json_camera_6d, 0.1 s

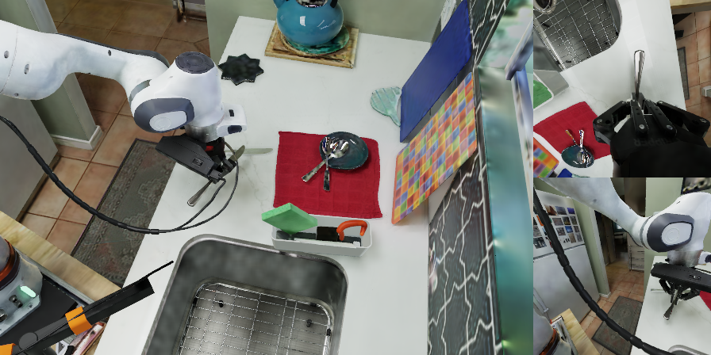R -127 -2 1122, 1 62 79, -83 -44 35, 12. Camera 958, 1 -60 -80
{"arm": {"position": [-0.127, -0.002, 1.122], "rotation": [-0.561, 0.657, -0.504, -0.828, -0.436, 0.353], "gripper": 0.012}}

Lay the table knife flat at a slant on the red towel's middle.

{"arm": {"position": [-0.082, -0.024, 1.116], "rotation": [-0.496, 0.686, -0.532, -0.868, -0.401, 0.293], "gripper": 0.000}}
